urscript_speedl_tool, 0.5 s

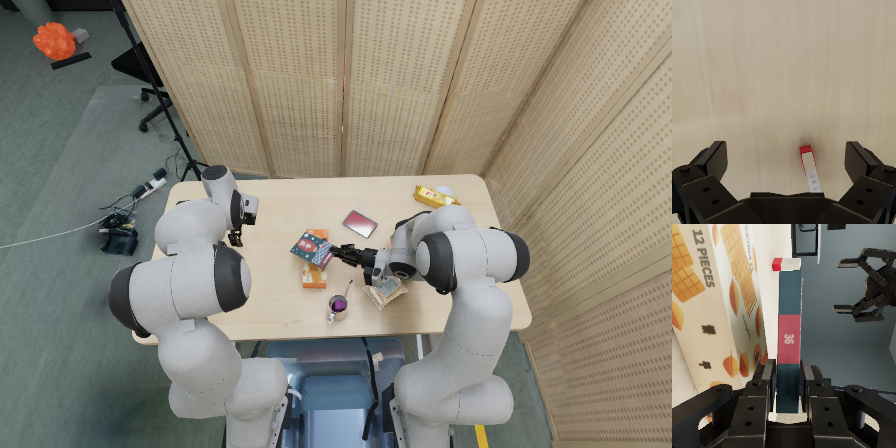R 7 1084 562, -94 17 29, -16 -98 6, 17. L -320 1033 606, 0 100 0, -1 0 -100, 85. Camera 1186, 1 85 53, 100 -1 0

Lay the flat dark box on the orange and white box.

speedl(in_tool([0.001, 0.001, 0.000, 0.00, -0.01, -0.01]), a=5) # right
rq_move(123) # right
speedl(in_tool([0.000, 0.000, 0.000, 0.00, 0.00, 0.00]), a=5) # left
rq_move(0) # left
